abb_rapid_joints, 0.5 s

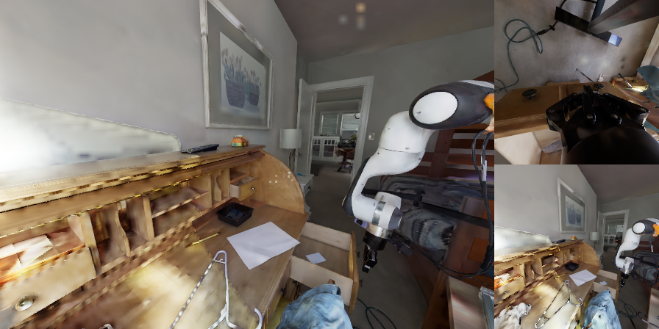R joints -9 31 -12 -142 70 159 -105, 355 -162 98, 6 21 -98, -31 93 18, 1. Camera 253 605 688, 74 -64 -21, -65 -76 0
MoveAbsJ [-8.6,31.2,-12.4,-142.1,70.5,159.5,-105.2], vmax, fine, tool0;
g_MoveTo 0.6;

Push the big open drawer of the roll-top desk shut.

MoveAbsJ [-11.3,33.6,-5.9,-135.3,84.4,159.5,-113.7], vmax, fine, tool0;
g_MoveTo 0.1;
